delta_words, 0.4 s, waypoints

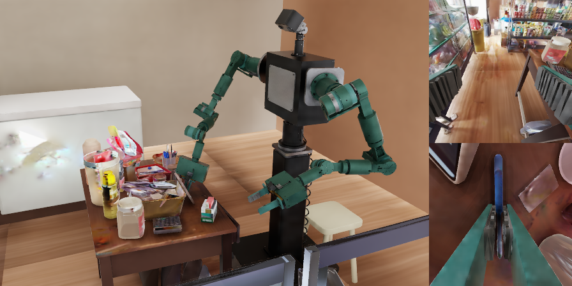R -145 927 1835, -29 95 -11, -92 -25 29, 8. L 151 700 1278, -89 35 -30, -33 -2 94, 80. Camera 948, 0 34 94, 100 0 0

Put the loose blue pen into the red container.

R right 7 up 1 tipnear 1 cw 6 tipright 2 close 6 L right 0 tipaway 0
